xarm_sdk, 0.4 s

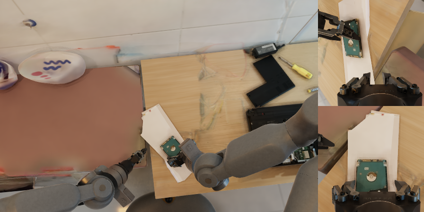R 327 -50 16, 35 24 -90, 56 -83 0, 83. L 332 80 37, 46 -45 -76, -36 69 -63, 26. Camera 186 36 1085, 29 -3 -96, -12 -99 0
right.set_servo_cartesian([326.9, -49.8, 16.3, -179.9, -25.2, 33.7])
right.set_gripper_position(685)
left.set_servo_cartesian([332.0, 80.3, 36.6, -140.6, 9.0, -145.4])
left.set_gripper_position(212)

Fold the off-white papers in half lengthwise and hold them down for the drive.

right.set_servo_cartesian([321.4, -53.0, 29.4, -179.8, -25.2, 33.8])
right.set_gripper_position(697)
left.set_servo_cartesian([326.6, 86.9, 45.5, -140.6, 8.8, -145.4])
left.set_gripper_position(222)
